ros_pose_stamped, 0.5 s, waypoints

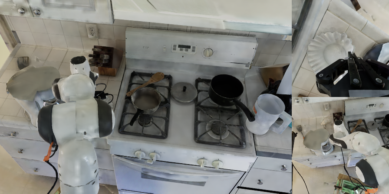R 468 388 70, -2 0 -100, -81 59 1, 3. Camera -83 -271 1201, 53 30 -79, 51 -86 1
pose: {position: {x: 0.4678, y: 0.3879, z: 0.0700}, orientation: {x: 0.455, y: -0.890, z: -0.004, w: 0.008}}
gripper: {position: 0.0027}

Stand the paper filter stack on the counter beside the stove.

pose: {position: {x: 0.4671, y: 0.3848, z: 0.0710}, orientation: {x: 0.453, y: -0.891, z: 0.001, w: 0.005}}
gripper: {position: 0.0000}
